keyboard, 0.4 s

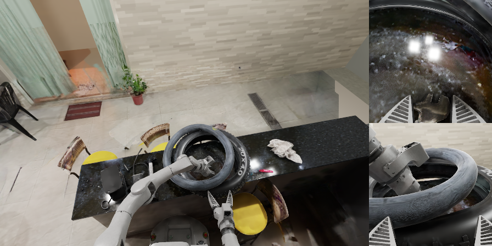R 200 1113 421, -1 35 94, 100 0 1, 119. L 194 1239 632, 51 81 28, 49 -1 -87, 53. Camera 1269, -1 75 67, 100 1 0

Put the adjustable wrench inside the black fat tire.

L> d1 s1 z15
